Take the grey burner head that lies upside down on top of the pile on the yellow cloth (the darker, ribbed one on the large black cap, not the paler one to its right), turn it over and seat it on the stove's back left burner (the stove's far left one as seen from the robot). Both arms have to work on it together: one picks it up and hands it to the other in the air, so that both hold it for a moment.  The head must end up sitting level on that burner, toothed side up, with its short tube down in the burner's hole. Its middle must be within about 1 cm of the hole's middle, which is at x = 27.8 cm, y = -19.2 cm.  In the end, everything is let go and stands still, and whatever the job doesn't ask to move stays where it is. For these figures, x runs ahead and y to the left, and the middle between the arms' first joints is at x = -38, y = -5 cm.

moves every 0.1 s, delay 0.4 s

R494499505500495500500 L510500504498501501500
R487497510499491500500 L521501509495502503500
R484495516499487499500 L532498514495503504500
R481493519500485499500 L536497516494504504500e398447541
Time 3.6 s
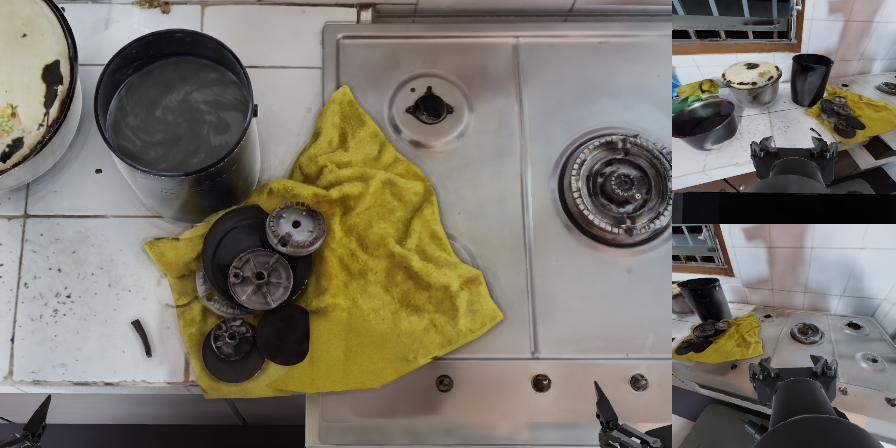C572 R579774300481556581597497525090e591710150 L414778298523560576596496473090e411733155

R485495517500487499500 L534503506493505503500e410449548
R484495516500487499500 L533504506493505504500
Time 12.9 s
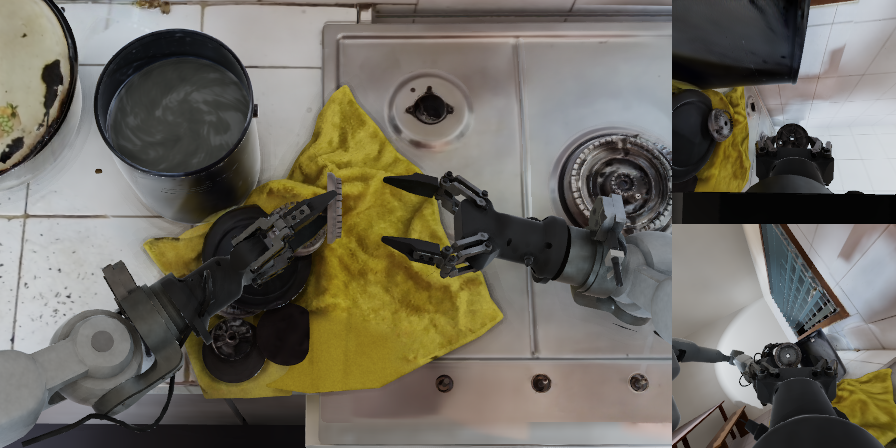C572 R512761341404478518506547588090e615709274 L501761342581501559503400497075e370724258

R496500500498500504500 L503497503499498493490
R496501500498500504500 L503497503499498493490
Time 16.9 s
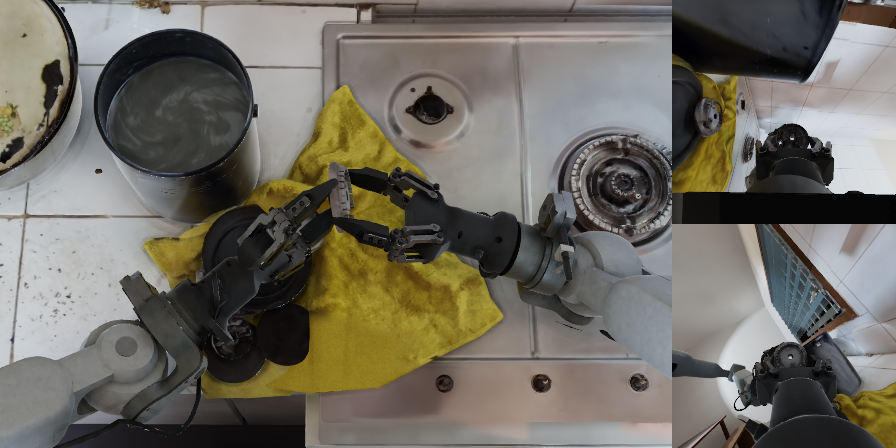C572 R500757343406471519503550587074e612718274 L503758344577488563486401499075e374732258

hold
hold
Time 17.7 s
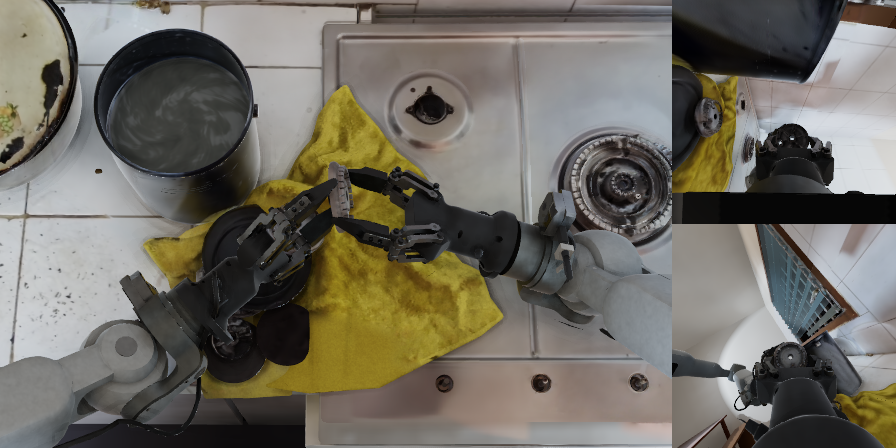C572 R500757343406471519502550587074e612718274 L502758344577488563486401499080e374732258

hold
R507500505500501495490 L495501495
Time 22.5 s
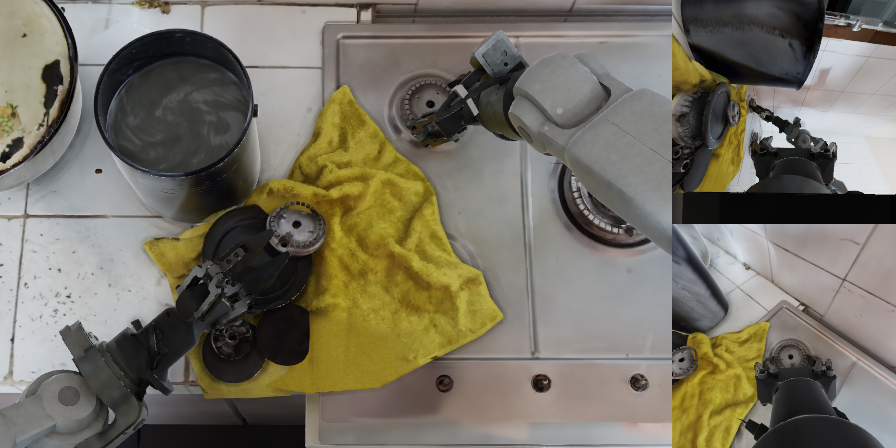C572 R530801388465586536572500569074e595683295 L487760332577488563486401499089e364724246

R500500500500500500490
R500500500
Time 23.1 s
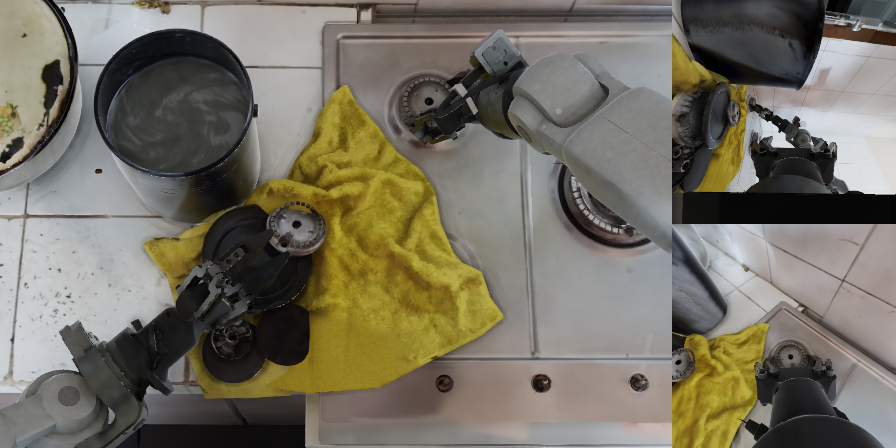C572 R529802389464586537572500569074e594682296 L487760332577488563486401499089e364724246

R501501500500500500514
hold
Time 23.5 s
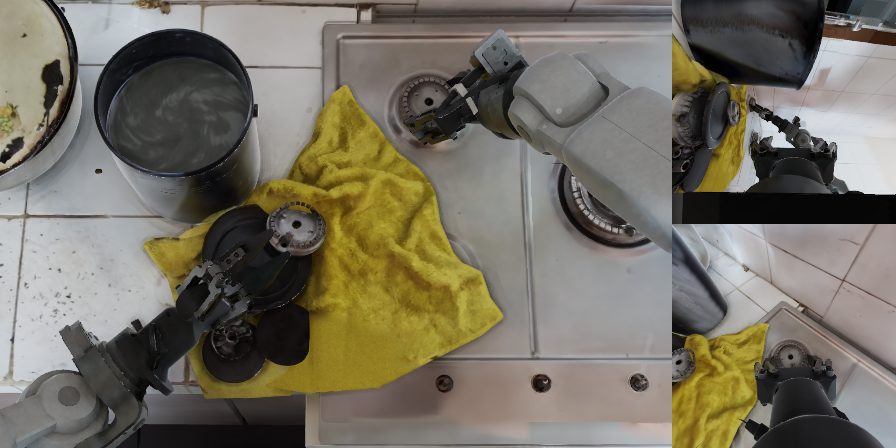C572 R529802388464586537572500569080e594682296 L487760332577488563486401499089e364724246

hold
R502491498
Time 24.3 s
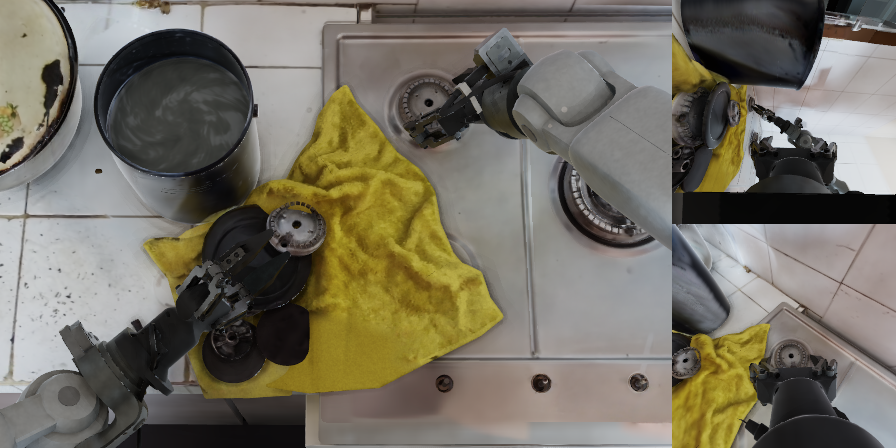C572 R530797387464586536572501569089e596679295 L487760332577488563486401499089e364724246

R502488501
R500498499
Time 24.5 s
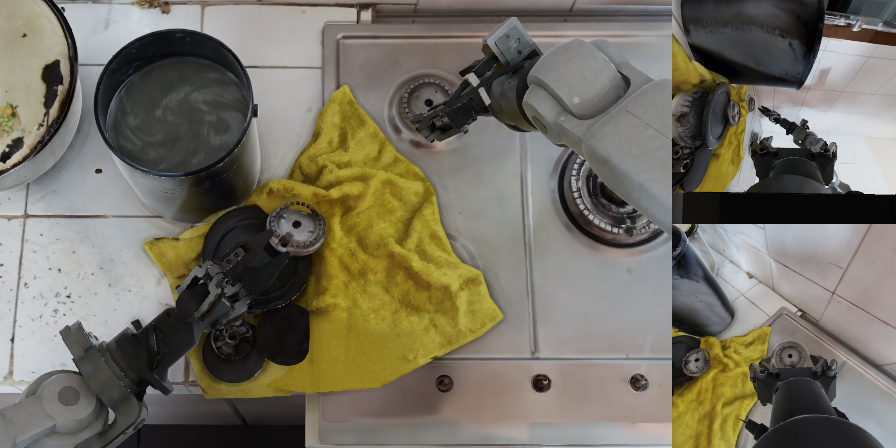C572 R532787386465586536572500569089e599673291 L487760332577488563486401499089e364724246

hold
hold
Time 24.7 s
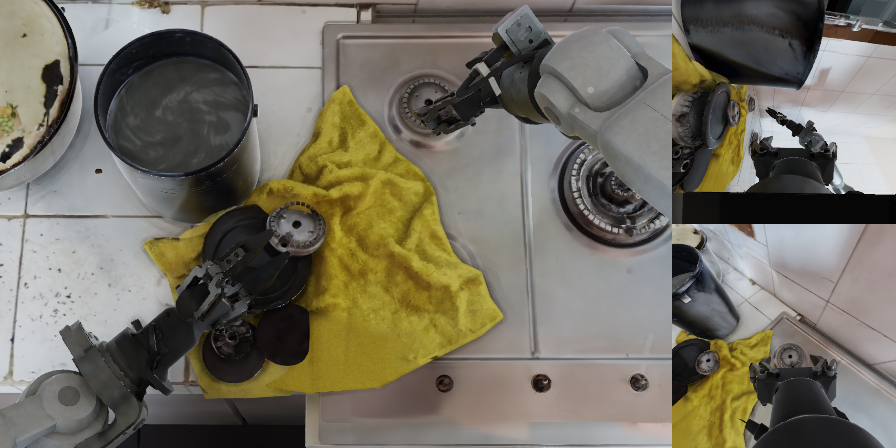C572 R532782385464586537572501569089e600669290 L487760332577488563486401499089e364724246

hold
hold
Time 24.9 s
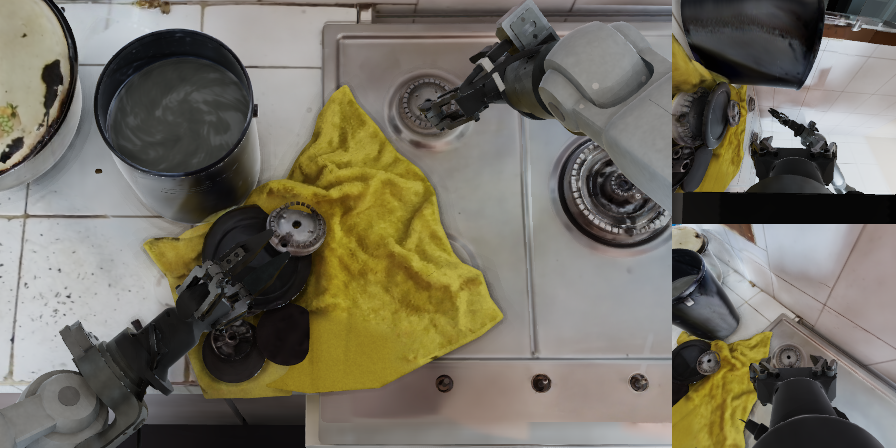C572 R533781385464586537572500569089e600668289 L487760332577488563486401499089e364724246

hold
hold
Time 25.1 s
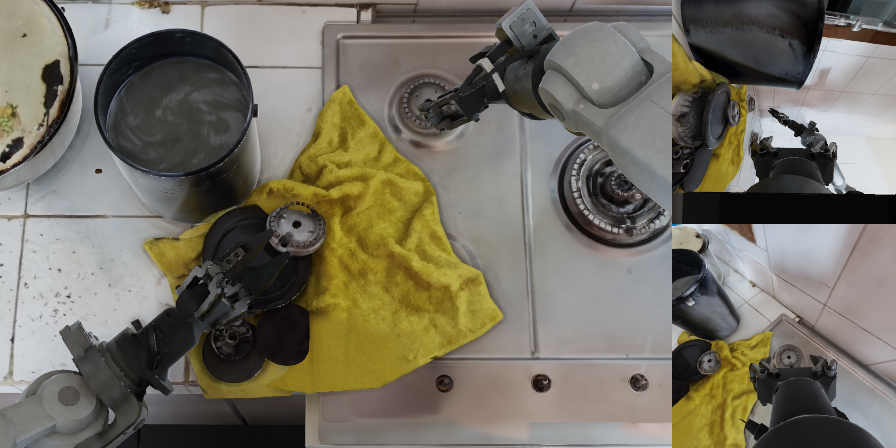C572 R533780385464586537572500569089e600668289 L487760332577488563486401499089e364724246

hold
hold
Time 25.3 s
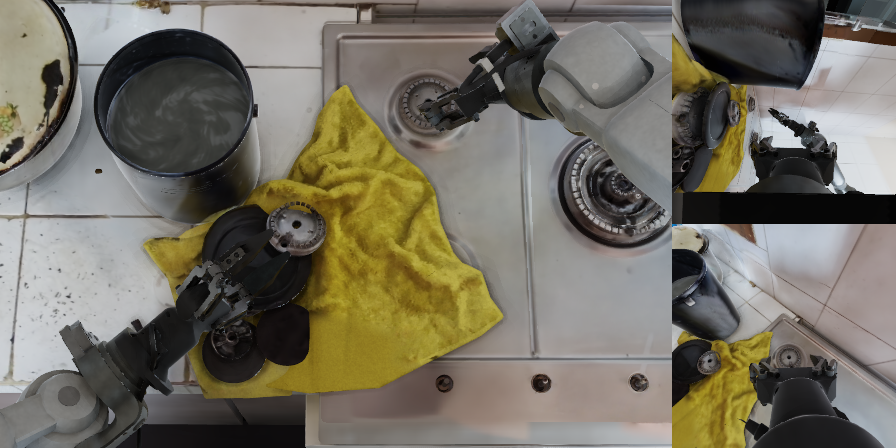C572 R533780385464586537572500569089e600668289 L487760332577488563486401499089e364724246

hold
hold
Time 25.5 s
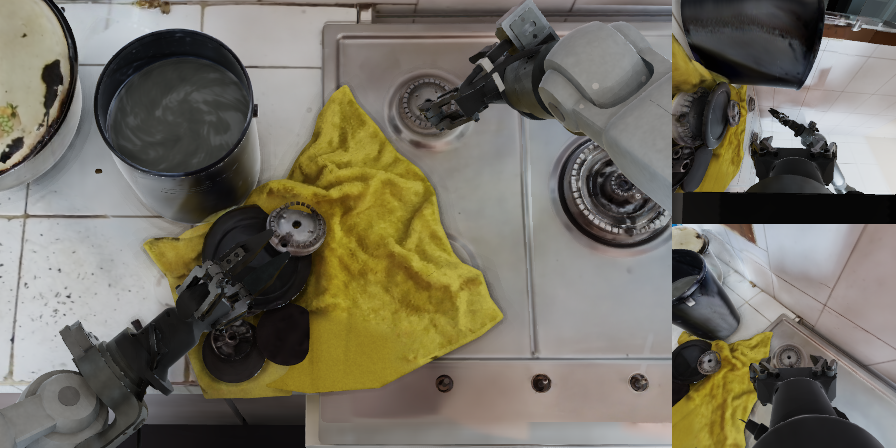C572 R533780385464586537572500569089e600667289 L487760332577488563486401499089e364724246

hold
hold
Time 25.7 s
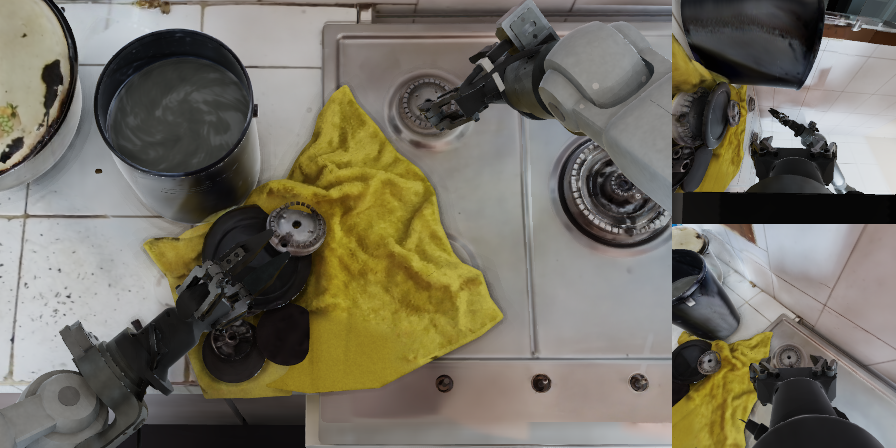C572 R533780385464586537572500569089e600667289 L487760332577488563486401499089e364724246

hold
hold
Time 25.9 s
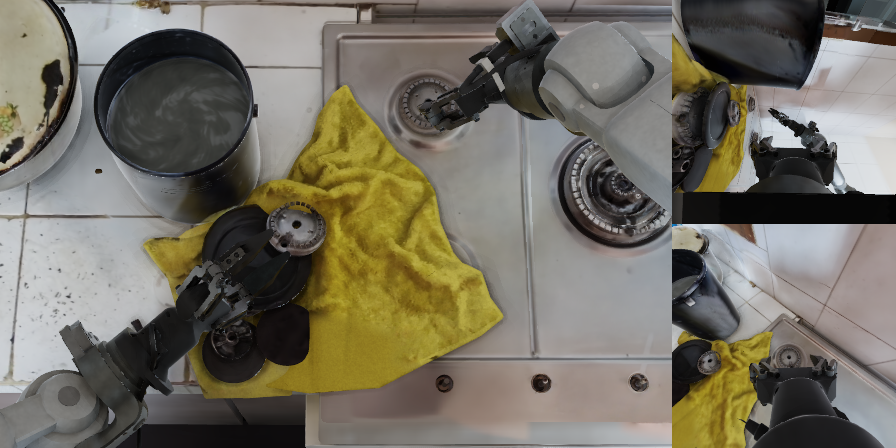C572 R533780385464586537572500569089e600667289 L487760332577488563486401499089e364724246

done
